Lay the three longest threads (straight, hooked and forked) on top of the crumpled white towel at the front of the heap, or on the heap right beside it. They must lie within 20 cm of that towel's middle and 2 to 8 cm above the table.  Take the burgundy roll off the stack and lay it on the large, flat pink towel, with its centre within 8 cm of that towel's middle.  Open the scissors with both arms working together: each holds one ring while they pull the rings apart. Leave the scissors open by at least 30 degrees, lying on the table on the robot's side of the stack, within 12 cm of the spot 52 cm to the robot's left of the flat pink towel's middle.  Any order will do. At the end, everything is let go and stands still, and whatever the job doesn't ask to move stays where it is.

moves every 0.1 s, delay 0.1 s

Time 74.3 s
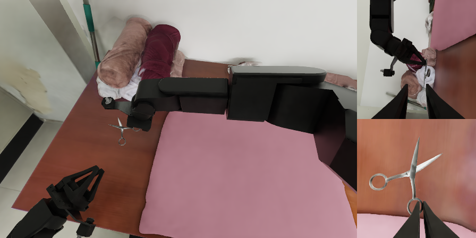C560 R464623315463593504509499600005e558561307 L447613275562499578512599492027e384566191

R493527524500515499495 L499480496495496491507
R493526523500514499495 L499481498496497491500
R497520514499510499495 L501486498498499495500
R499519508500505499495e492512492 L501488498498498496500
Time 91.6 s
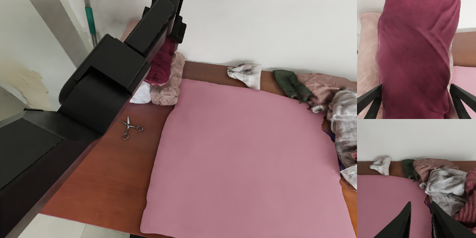C559 R637579303511548587599501487029e640483237 L486589390482585549595528486095e451565303

L534504483500506499490
L536501481500506500490
L542503476500508500490e510505497
L534504482500506499490e507501499
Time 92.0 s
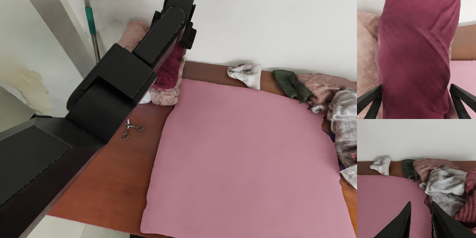C559 R637579303511548587599501487029e640483237 L496590384485585550594528481095e454568302

L529503482501508500490
L528504479500508500490
L534508472499510500490
L526507480499507500490
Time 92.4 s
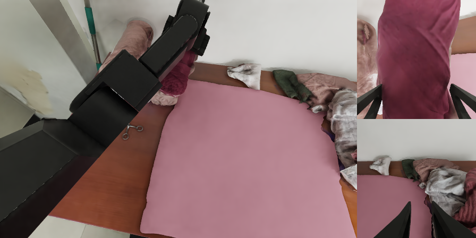C560 R635583301511548587599501487029e638487235 L505595374490585551591528471095e453573298

L528505478500509499490e502503498
L530503474501511499490e499502498
L531504470502514501490
L515505482501507500490
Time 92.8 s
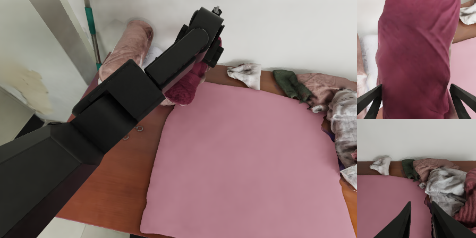C560 R635583301511548587599501487029e638487235 L516595365499585553586528458095e453575297

L513510480499508500490
L517512474499512501490e493504497
L520512471499512500490e493502498
L519511471500513500490
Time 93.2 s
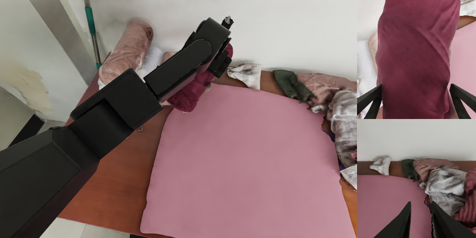C560 R635583301511548587599501487029e638487235 L522598356505585553579529446095e452577296

L519511469500514499490
L515512472499512500490
L517513470498512500490e494502498
L518511470500514499490e494499500
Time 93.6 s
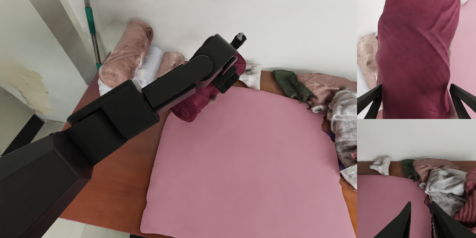C560 R635583301511548587599501487029e638487235 L529602345515585550569527433095e450579294

L514507476501512501490
L515506475500511500490
L519510469499514499490
L517512470498513499490e498500500
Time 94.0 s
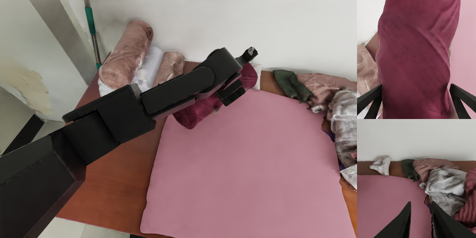C560 R635583301511548587599501487029e638487235 L535603336524584548555529422095e448579294

L515513471498512500490e499498501
L515513471500514501490
L515506477500511499490
L517508473499511499490
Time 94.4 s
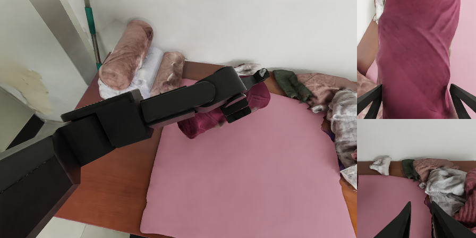C560 R635583301511548587599501487029e638487235 L540607326532585543540529413095e448579294

L520511467499514500490e506499501
L518511469498512500490e506497502
L517509471500513500490
L520505473500514499490
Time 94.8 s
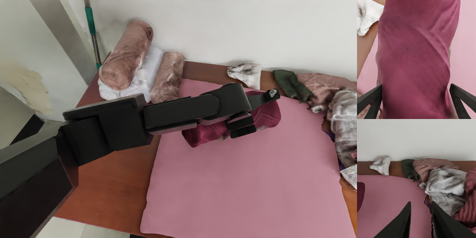C560 R635583301511548587599501487029e638487235 L546612315538585536524528407095e449578295

L518505474499512499490
L521505471499512499490
L526505466499514498490
L525504468499513498490
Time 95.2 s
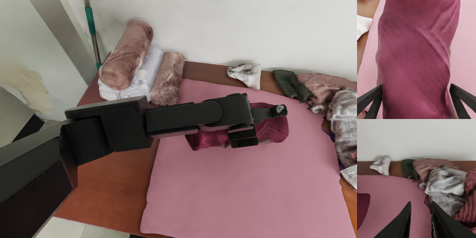C560 R635583301511548587599501487029e638487235 L549614308543585530510529405095e450578295

L523508468498513499490e517500500
L522512469498512499490
L521514472499511500490
L515508483499506499490
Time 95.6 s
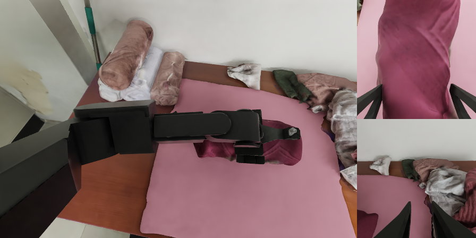C560 R635583301511548587599501487029e638487235 L557618295548585520490528405095e454578295

L510511491499502499490
L508516493
L507519493499501501490
L507517491
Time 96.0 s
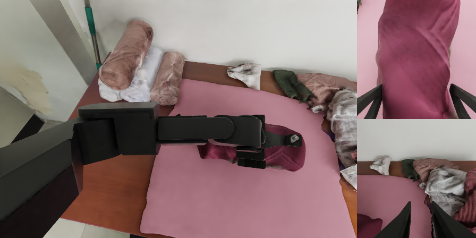C560 R635583301511548587599501487029e638487235 L558622295549585520489529405095e456579295

L508512492498501500490
L509509492
L509509492
L509509492
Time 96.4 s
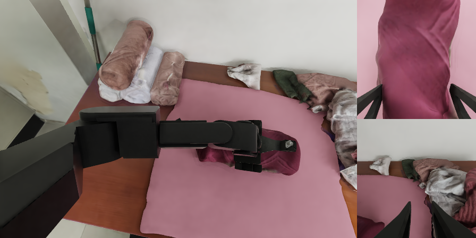C560 R635583301511548587599501487029e638487235 L558626294549585519488528405095e456580294

L509509493
L508507493
L508505493
L508503493
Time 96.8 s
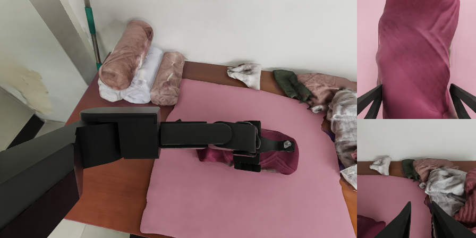C560 R635583301511548587599501487029e638487235 L558627295549585519488529405095e457580294

L508503492
L508503492
L508503493
L506503493
L502503496
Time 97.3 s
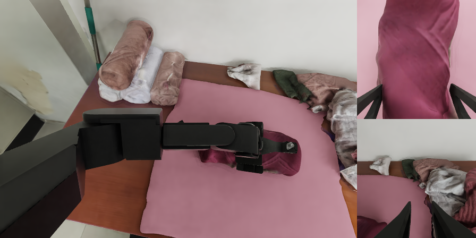C560 R635583301511548587599501487029e638487235 L560627293550585519488528405095e458581293

L500503498
L500503498
L500503498
L499502499
L499502499
L499502499
L499502499
L499502500
L499502500
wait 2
L499502500
L499502500500501500514
L499502500500501500507
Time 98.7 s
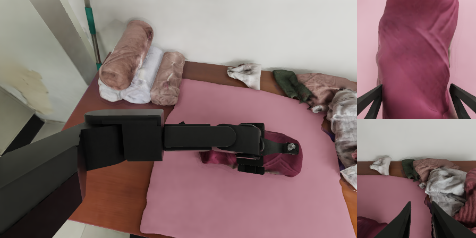C559 R637579303511548587599501487029e640483237 L562624295551584518487528405095e460577295

L498502501500500501506
L497502501
L498500501
L498500501
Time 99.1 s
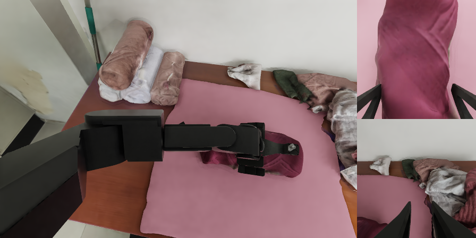C559 R637579303511548587599501487029e640483237 L562624294551584518487528405100e459577295

L498500501
L493491499
L488483497
L487473496
L487468499
L488460500501500497500
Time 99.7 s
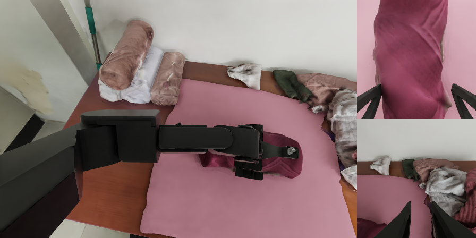C559 R637579303511548587599501487029e640483237 L557620290548587516485525404100e457576295

L489452503502500496500
L490444505503500495500
L488442502503500496500
L494459504503500496500
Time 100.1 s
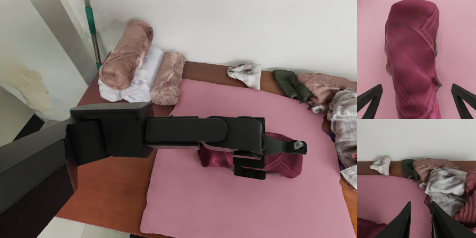C559 R637579303511548587599501487029e640483237 L553607289547587516486525404100e453574297

L499477504502501496500
L499490505
L498492506
L498492506
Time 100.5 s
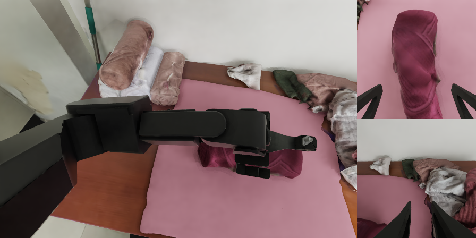C559 R637579303511548587599501487029e640483237 L552601289549586516485526405100e453572299

L499491506
L499492505
L500494503
L499497502
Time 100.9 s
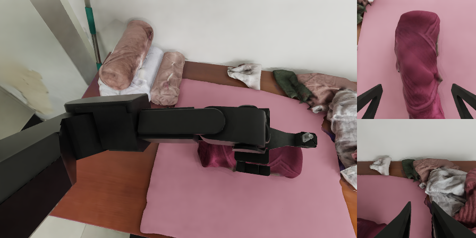C559 R637579303511548587599501487029e640483237 L552599290550585517486527405100e452571299

hold
hold
hold
hold
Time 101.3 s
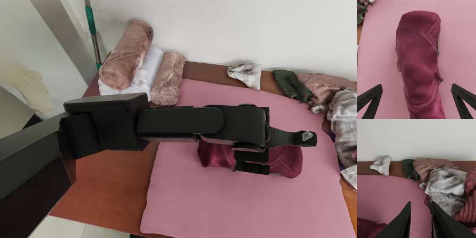C559 R637579303511548587599501487029e640483237 L552599290550585517487527405100e452571299

hold
hold
hold
hold
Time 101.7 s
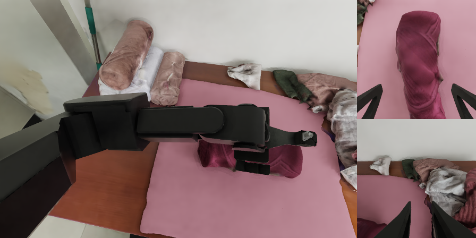C559 R637579303511548587599501487029e640483237 L552599290550585517487527405100e452571299

hold
hold
hold
hold
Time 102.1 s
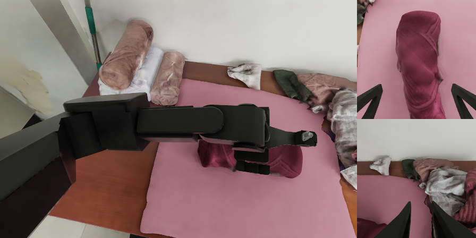C559 R637579303511548587599501487029e640483237 L552599290550585517487527405100e452571299

hold
hold
hold
hold
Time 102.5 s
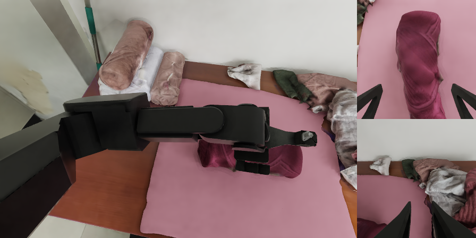C559 R637579303511548587599501487029e640483237 L552599290550585517487527405100e452571299

done
